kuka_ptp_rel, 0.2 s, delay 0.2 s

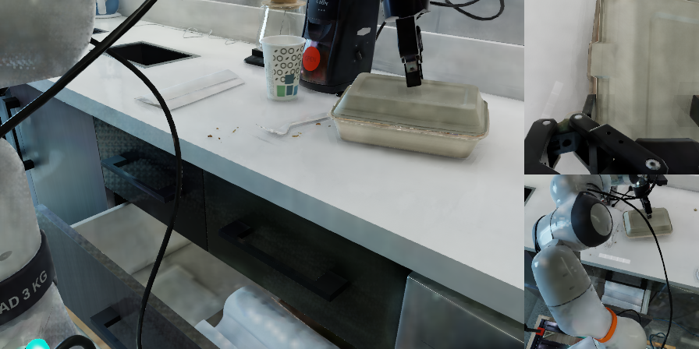R joints -138 -48 127 -87 17 113 -124, 665 -57 75, -14 -36 -92, -90 -35 27, 88. Camera -73 -385 309, 66 60 -46, 67 -74 0

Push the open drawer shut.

PTP_REL {A1 2.35, A2 2.49, A3 -2.34, A4 -2.87, A5 0.00, A6 1.19, A7 -0.68}
GRIP(88.7)
